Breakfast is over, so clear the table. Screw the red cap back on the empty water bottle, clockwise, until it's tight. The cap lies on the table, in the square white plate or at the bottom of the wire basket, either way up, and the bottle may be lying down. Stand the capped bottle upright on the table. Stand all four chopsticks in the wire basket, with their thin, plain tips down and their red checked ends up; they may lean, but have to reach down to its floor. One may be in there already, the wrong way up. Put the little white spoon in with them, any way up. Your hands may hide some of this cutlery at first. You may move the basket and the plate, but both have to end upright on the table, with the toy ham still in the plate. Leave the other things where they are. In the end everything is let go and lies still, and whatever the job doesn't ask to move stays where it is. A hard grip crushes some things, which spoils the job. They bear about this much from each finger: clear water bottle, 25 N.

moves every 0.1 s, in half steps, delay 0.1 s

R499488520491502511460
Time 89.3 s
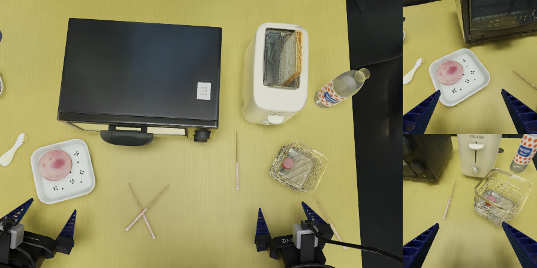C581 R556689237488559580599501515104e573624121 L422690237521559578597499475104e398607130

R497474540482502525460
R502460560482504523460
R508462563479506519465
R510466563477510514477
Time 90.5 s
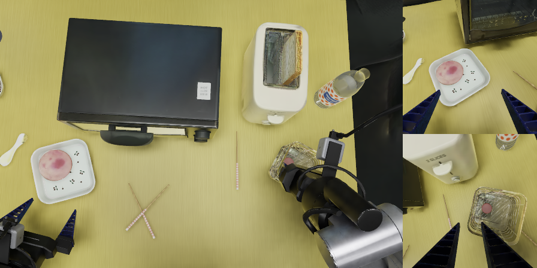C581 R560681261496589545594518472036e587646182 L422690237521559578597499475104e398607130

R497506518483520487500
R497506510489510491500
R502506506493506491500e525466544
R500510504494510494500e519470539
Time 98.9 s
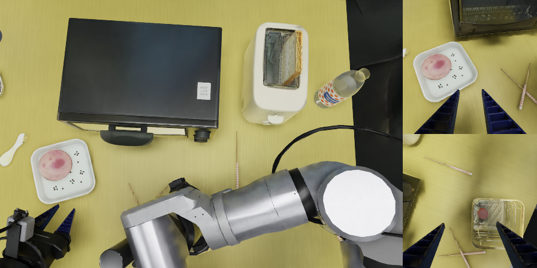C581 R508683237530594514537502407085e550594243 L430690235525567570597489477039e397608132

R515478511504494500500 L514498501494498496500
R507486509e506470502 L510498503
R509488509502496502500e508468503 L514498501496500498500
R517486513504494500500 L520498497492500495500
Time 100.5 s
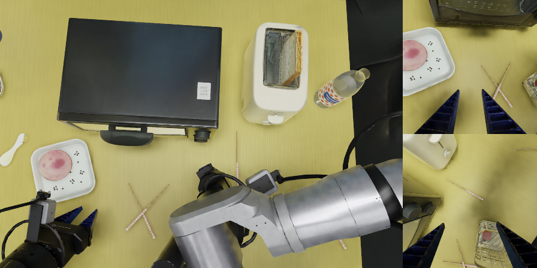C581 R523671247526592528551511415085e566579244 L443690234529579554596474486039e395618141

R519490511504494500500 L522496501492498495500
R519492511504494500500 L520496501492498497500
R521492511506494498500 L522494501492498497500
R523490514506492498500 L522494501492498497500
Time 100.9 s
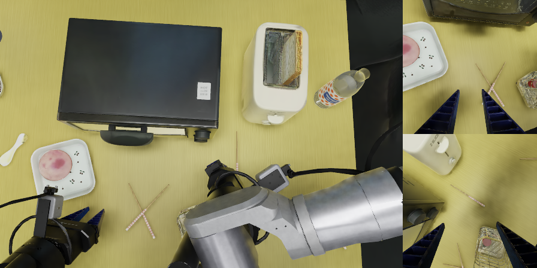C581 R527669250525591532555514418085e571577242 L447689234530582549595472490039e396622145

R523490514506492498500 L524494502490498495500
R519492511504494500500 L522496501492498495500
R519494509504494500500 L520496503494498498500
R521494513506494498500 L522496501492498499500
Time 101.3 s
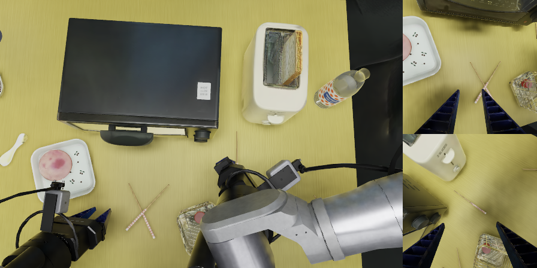C581 R532667253524590537559517421085e576575241 L451689234530584544595469494039e396626150

R523494514506492498500 L522494503492498499500
R523492514506492498500 L522492503492498497500
R521494511504494498500 L520494501492498497500
R519494511504494498500 L522496501492496497500
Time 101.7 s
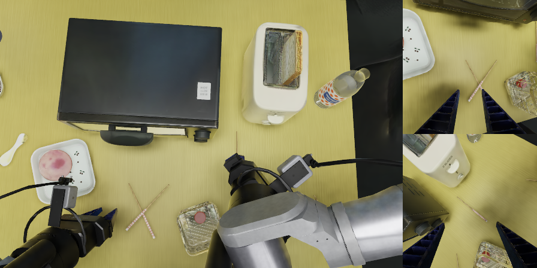C581 R536666256523588542563519425085e581573239 L455688234530587539595468498039e397630156

R523494514506494498500 L524496500492496497500
R523494514506492498500e531504486 L522494501492496497500
R523496512506492498500e533506486 L522494501492496499500
R519498509506494500500 L520496501492498499500
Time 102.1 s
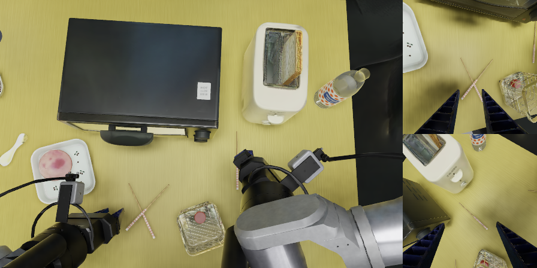C581 R541664259522585547567522429085e586573237 L459687234530589535594467504039e399634162

R521498509506494498500 L520496501494498500500
R525498510506494496500 L520496501492496499500
R525498512506494496500 L522496501492496499500
R525500512506492498500 L522496501492496499500
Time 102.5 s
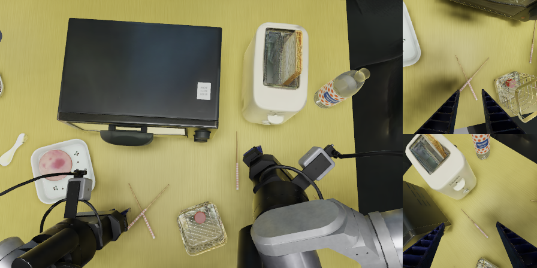C581 R546663262521582553570525433085e591572234 L463686234529591530594467508039e401638168

R521500509504494498500 L518498499492496499500
R522502507504494496500 L518498499492496499500e498500536
R521500511506492496500e531516482 L520498499492494499500e495496540
R525502510506492496500e536520478 L518498501494496502500
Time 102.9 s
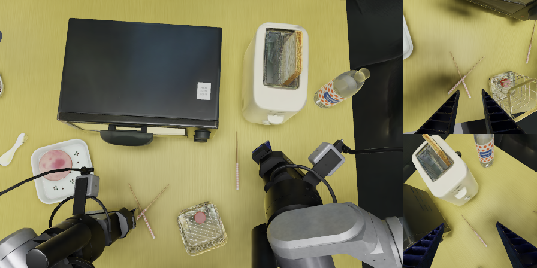C581 R550662265520579558574526438085e595572231 L467686234529592526593467513039e403640175

R525502512506494498500 L520498499492496501500
R521502509506494498500 L518498499494496500500
R521502509506494496500 L518496499494496500500e491488542
R521504509506492496500 L518498497492494501500e489482549
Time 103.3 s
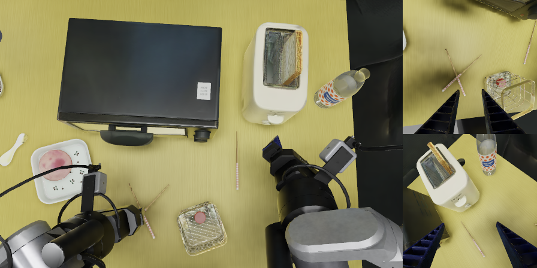C581 R555662268519575563577528443085e601575227 L471685234528593522593468518039e406641181

R525504512506492496500e532520474 L518498501494496504500
R527506510506494496500e532524472 L520498497494494502500
R521504509506496498500 L518498499494494500500e499488540
R519504509506494496500 L516498499494494502500e493480546
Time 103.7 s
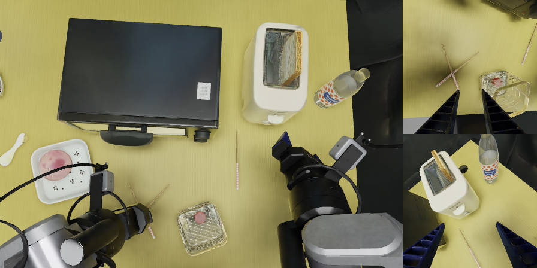C581 R560662271517571568581529449085e607577222 L475685233526595519592470524039e406640189

R523506512508492495500 L516498501496494504500
R525508510508492495500 L520498497494494502500
R525508510506494494500e526520472 L520498497494494502500e507486543
R523508510506494496500e524520472 L518498497494494502500e497476546
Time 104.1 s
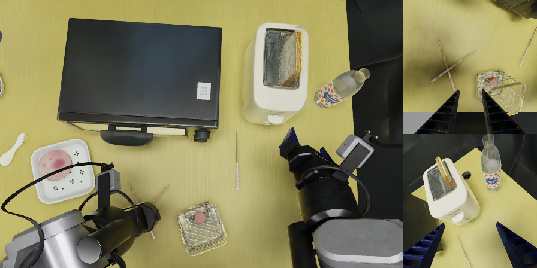C581 R564663274516566574585529456085e610578218 L479684233524596516591472531039e408639197

R521506511508494497500 L516498501496496504500
R525508514508494495500 L518500499496494502500
R527510512508494495500 L520498497494492502500e512486535
R527510512508494495500 L518498497494492504500e507478543
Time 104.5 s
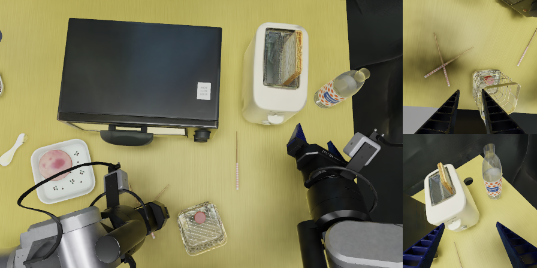C581 R569663277514560579588530462085e614581214 L483684232522597513590475536039e410636204

R523510510506494494500e516516475 L514498501498496504500
R523512510507494492500e516520473 L516500497496494502500
R523510514508494495500 L518500495496492502500e512484533
R525510514508492495500 L520500497496492504500e511476541
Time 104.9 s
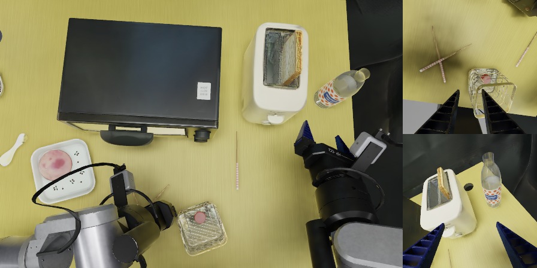C581 R573665280512555583591528469085e617583209 L486684232520597511588478542039e412634210

R527512514509492493500 L518500499496492504500
R525514510507494492500 L516500497496494502500
R523514510507494492500 L516500495496494502500e512480531
R523514512509494493500 L518500495496490504500e513472539
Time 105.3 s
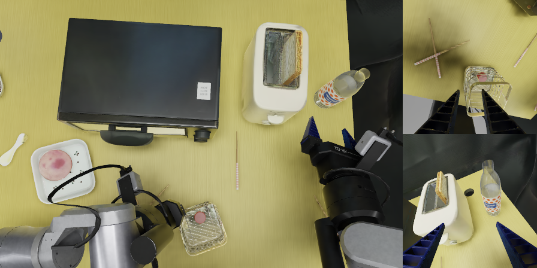C581 R578666283509548587594525476085e618585207 L490683231518598509586480548039e416632216

R525516512509494493500e509520481 L516500499498492504500
R523516512509492493500e509522481 L518500495498492504500
R523512512508494495500 L516500495498492504500e518480527
R523512514509494493500 L518500497498492502500e516472533
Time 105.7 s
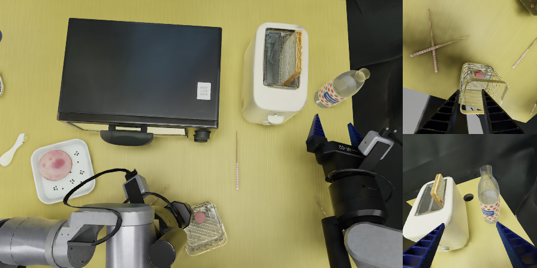C581 R582669286507542591596522483085e619588204 L494683230515599507583484554039e420629221

R521516513509492491500 L514500499498492504500
R521520511509492491500 L518502495498490504500
R523518512509492491500 L520502495498490504500e524480526
R519516509507494492500 L516500497498492504500e518468531
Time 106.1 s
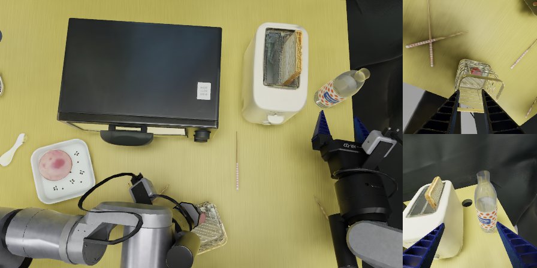C581 R586671290504534594598517490085e620591204 L498684229512599506579486560039e424627226

R519518509507494492500 L512500499500492504500
R515518511507492492500 L514502495500492502500
R519520509507494492500 L514502495498492502500e519478519
R515516509507494492500e501524492 L514502499498492502500e518470525
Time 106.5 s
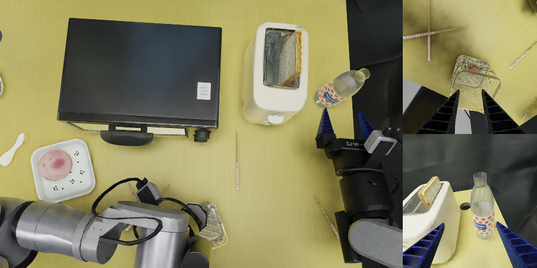C581 R589673292501528596599513496085e619594203 L501684227510599506575489565039e428623230

R514516507505494492500e501522490 L510502503502494504500
R513512509504496494500 L510502497500494502500
R510508507504498496500 L508502497
R508508507504498496500 L506504500500496502500e511474519
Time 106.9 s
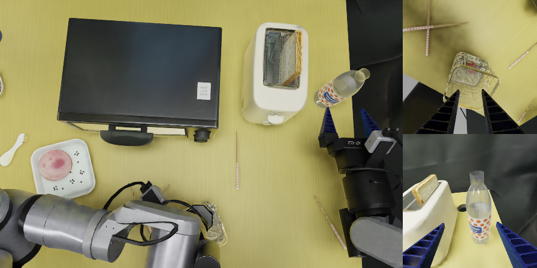C581 R592676294498525597600508500085e619598203 L503684227509599506572490568039e432620233

R506508506504496496500 L506504498e513468521
R508510507504496496500 L504502502502496502500
R506512504 L504504498
R506510502500498496500 L506504498500496502500
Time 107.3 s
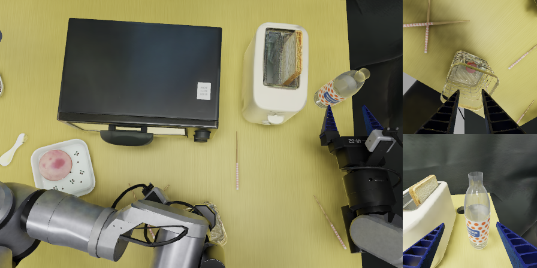C581 R593677296497521598600506502085e618600203 L505685226508600506570490570039e434617235

R504508502502496496500 L506504500e511482511
R504510504 L506502500e509478513
R506510502502498496500 L502502502500498502500
R504508504 L502504500500496502500
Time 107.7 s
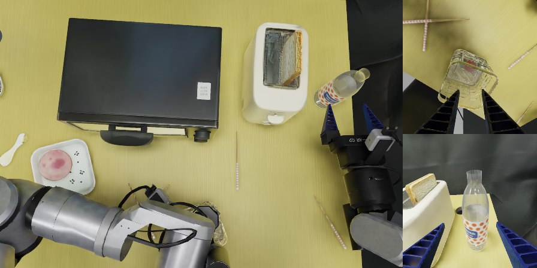C581 R594678297495520598600504504085e618601204 L506685226507600506569491572039e436615237

R506510502502498496500 L506504498
R504510504 L506504498500496500500
R506510502502498496500 L504502500e510486507
R504508504 L504504500500496502500e509484509
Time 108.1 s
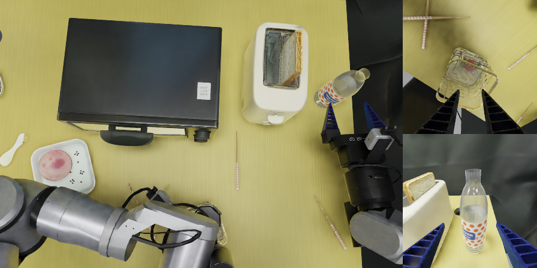C581 R595679298494518598600501505085e617603204 L507686226506600506567492573039e437615237

R504508502500498498500 L502502502
R502506500
R500506498
R498504498
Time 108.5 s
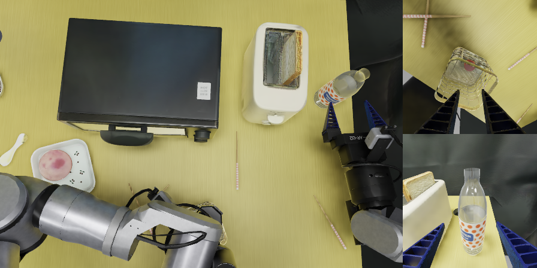C581 R596679299494517598600500506085e616604204 L507686226505600506566492574039e438613238

R498504498
R498504498
R498504498
hold
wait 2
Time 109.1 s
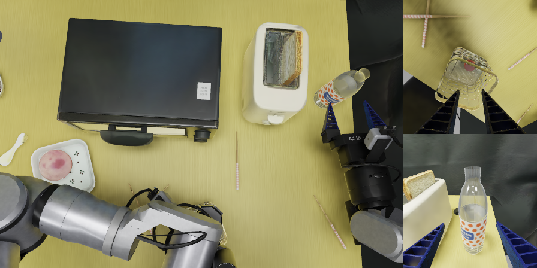C581 R596680299493517598600500507085e616604204 L507686226505600506566492574039e438613238

hold
R502502502 L500504500
R502504506 L500506500
R501504508 L500508502
R501502508 L500508500
R501500510 L500508500
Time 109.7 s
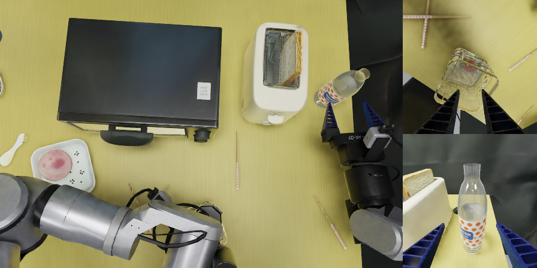C581 R596681299494518598600500507085e616605205 L507687226505600506566492574039e438614238

R501500510 L500508500
R501500510 L500510502
R501500510 L500508502
R501500510 L498508500
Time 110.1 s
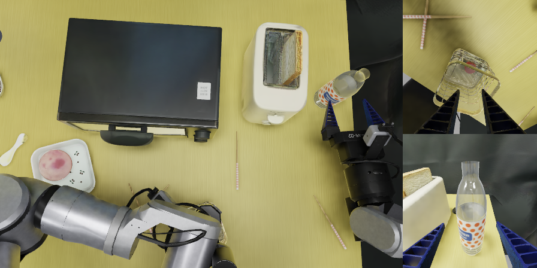C581 R597682301494518598600500507085e615606205 L507689226505600506566492574039e438614237

R501500512 L498508500
R501498512 L498510502
R499498512 L500508502
R499496512 L500508502
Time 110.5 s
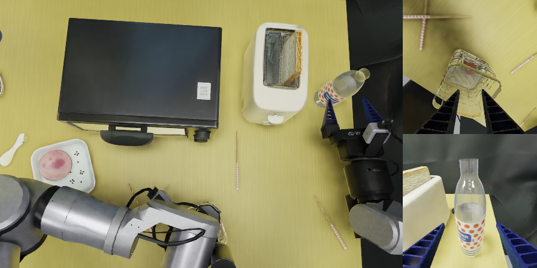C581 R597683302494518598600500507085e614607206 L507690226505600506566492574039e438615237

R499496510 L500510500
R499496510 L500510500
R497496512 L502510500
R497496512 L502510500
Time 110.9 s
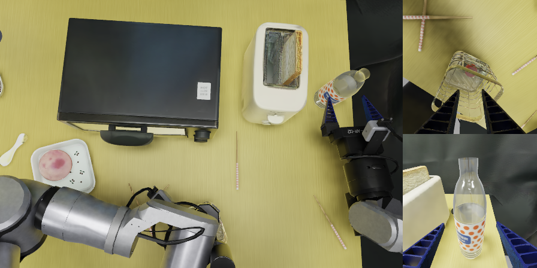C581 R597683303493518598600500507085e614607207 L506692226505600506566492575039e438616237

R499496512 L502510500
R499496512 L502510500
R499494512 L502510500
R499496510 L502510500
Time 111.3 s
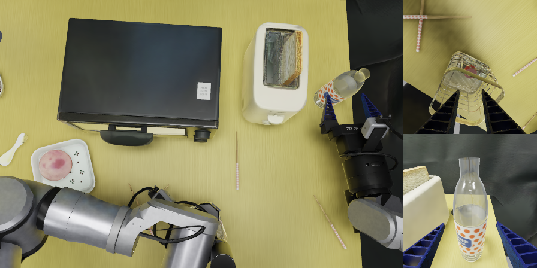C581 R597684305493518598600500507085e613608207 L507694226505600506566492575039e438616236

R501496510 L502510500
R499496512 L502510500
R499496512 L500512498
R499496512 L502510498
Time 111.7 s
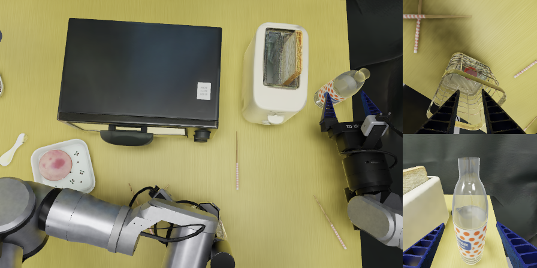C581 R597684306493518598600500507085e613608208 L507696227505600506566492575039e438617236

R499496512 L502510500
R499494508 L502506500
R499496508 L500508500
R501496510 L502508500
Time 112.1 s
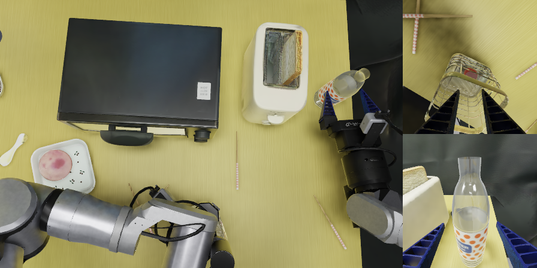C581 R597684307493518598600500507085e612609209 L507697227505600506566492575039e438618235

R499496512 L502510500
R499496512 L502510500
R499496512 L502510500
R499496512 L502510500
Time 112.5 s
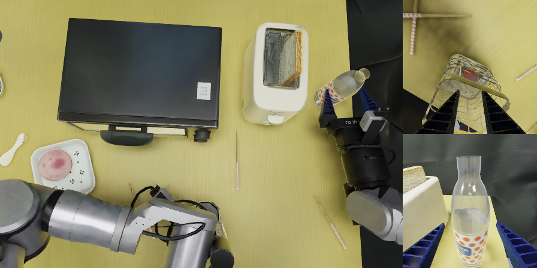C581 R597684309493518598600500507085e612609209 L507699227505600506566492575039e438619235

R497496510 L502510498
R497496510 L500510498
R499496512 L502510500
R499494512 L502512500
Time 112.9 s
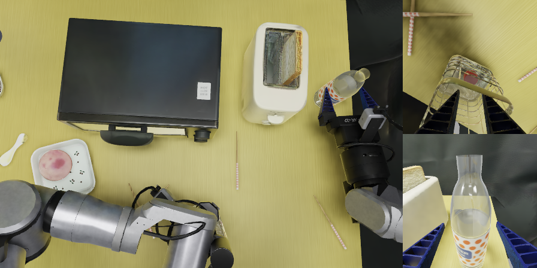C581 R596685310493518598600500507085e611610210 L507701227505600506566492575039e438620235

R499494512 L502510500
R499496512 L500510500
R499496512 L502510500
R499496510 L502510500
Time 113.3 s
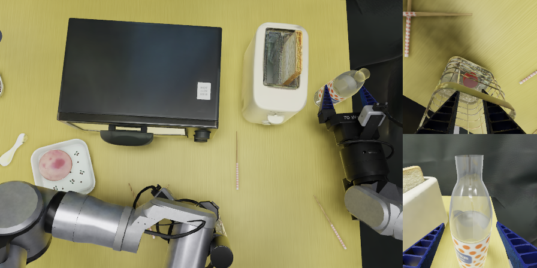C581 R596685312493518598600500507085e610610211 L507703227505600506566492575039e438620234

R499494508 L502506500
R500496506 L502508500
R500494504e500506494 L502510500
R500494504 L500510500
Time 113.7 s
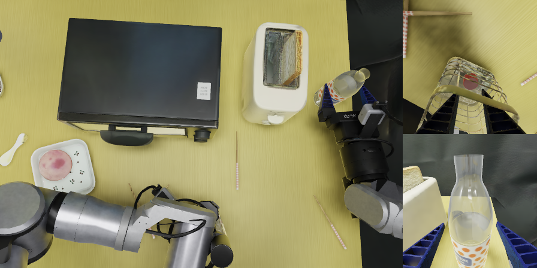C581 R596685312493518598600500507085e610611211 L507704227505600506566492575039e439621234

R502496502 L500510500
L500510500
L502510500
L502510500
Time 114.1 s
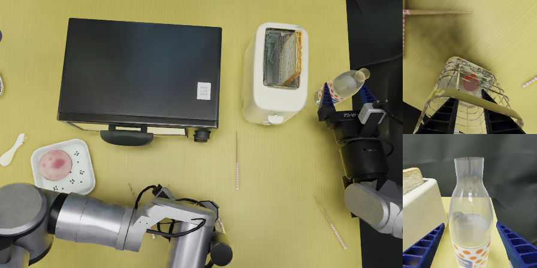C581 R596684313493518598600500507085e610611210 L507706227505600506566492575038e439622233

L502510500
L500512500
L500512500
L500510500
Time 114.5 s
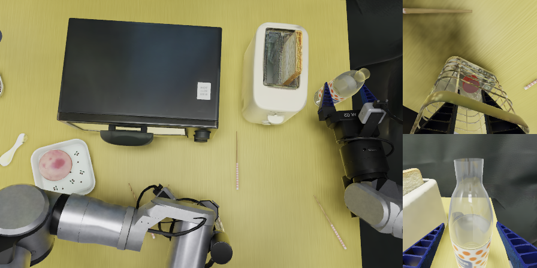C581 R596684313493517598600500507085e610611210 L507708227505600506566492575038e439623233

L502510500
L502510500
L500510500
L500508500
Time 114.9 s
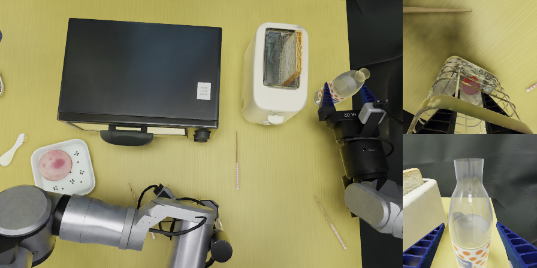C581 R596684313493517598600500507085e610611210 L508710227505600506566492575038e439623232

L500504500
hold
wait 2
L498502502
L498502506
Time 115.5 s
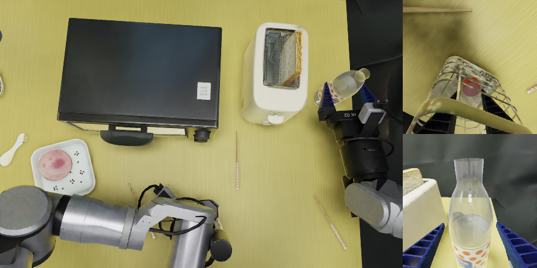C581 R596684313493517598600500507085e610611210 L508710227505600506566492574037e439624232

L493500510
L493500510
L495500510
L500498506
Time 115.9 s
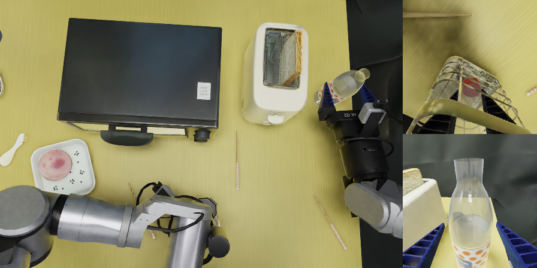C581 R596684313493517598600500507085e610611210 L507711229505600506567492574037e438623232

L500498504
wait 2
L498498506
L495498508
L493500508
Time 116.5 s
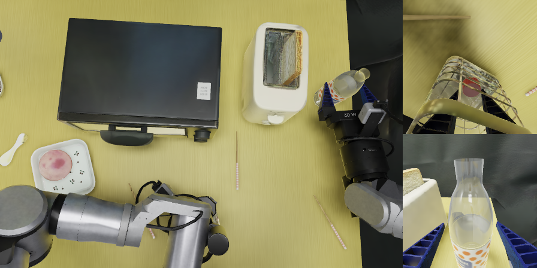C581 R596684313493517598600500507085e610611210 L506711229505600506566492574037e438623232

L493500508
L496500506
hold
hold
